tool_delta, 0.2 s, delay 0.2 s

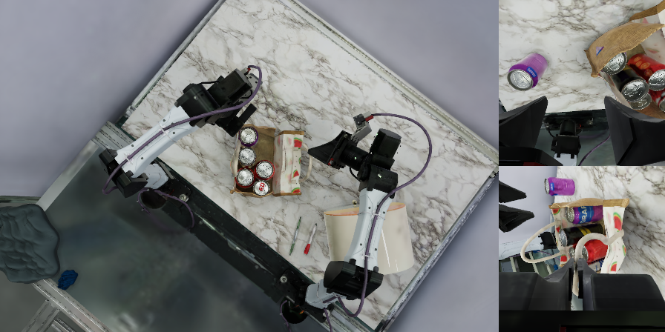R 183 995 123, -70 50 51, 55 83 -7, 8. L -69 985 218, 24 95 21, 73 -4 -68, 80. Camera 1204, 0 100 8, 100 0 0

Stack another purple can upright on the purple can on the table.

R500500500500500500492 L514550509508502487501
